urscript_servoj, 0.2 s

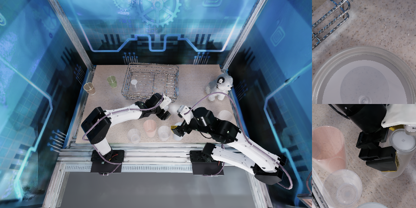R joints 55 41 52 -49 0 0, 138 -109 254, 46 65 -60, 82 -58 0, 92. L joints -51 97 62 -13 0 -1, 280 -44 109, 41 -51 -75, -78 -63 0, 84. Camera -170 1 957, 50 1 -87, 1 -100 0
servoj([0.9637, 0.7091, 0.9063, -0.8474, 0.0052, 0.0050]) # right
rq_move(4) # right
servoj([-0.8936, 1.6990, 1.0797, -0.2278, 0.0022, -0.0117]) # left
rq_move(25) # left

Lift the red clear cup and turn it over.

servoj([1.0180, 0.7742, 0.9158, -0.7898, 0.0065, 0.0045]) # right
rq_move(0) # right
servoj([-0.8775, 1.5534, 1.1816, -0.4109, 0.0355, -0.1108]) # left
rq_move(0) # left
